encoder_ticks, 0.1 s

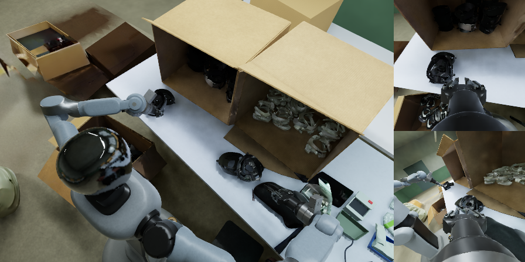R joints -128 -15 69 66 84 -4 -78, 468 -382 195, 22 85 -48, 81 -44 -40, 23. L joints 7 -17 31 -117 -124 41 -62, 493 322 117, 48 7 -87, -1 -100 -8, 24. Camera -16 -362 1276, 40 33 -85, 63 -78 0
594,1873,2835,2804,3003,2007,1165,23,2125,1856,2402,715,632,2516,1339,24

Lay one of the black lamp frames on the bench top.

544,1696,2828,2685,2973,1985,1162,23,1934,1858,2586,762,581,2508,1300,23
